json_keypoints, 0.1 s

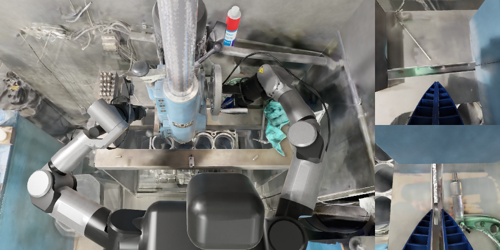R 518 -123 15, 1 51 -86, 100 0 1, 14. L 482 253 59, 52 -13 -84, -7 -99 12, 0. Camera 27 48 1048, 36 -1 -93, 0 -100 0
{"right": {"points": [517.0, -184.3, 117.8, 501.2, -122.7, 14.6, 535.2, -122.6, 15.1]}, "left": {"points": [419.5, 269.3, 160.3, 481.7, 243.2, 60.5, 483.0, 263.0, 58.2]}}

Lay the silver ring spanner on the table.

{"right": {"points": [516.5, -211.6, 95.9, 504.8, -128.5, 9.1, 531.9, -128.7, 9.4]}, "left": {"points": [419.4, 269.4, 160.1, 481.6, 243.3, 60.3, 483.0, 263.1, 58.0]}}
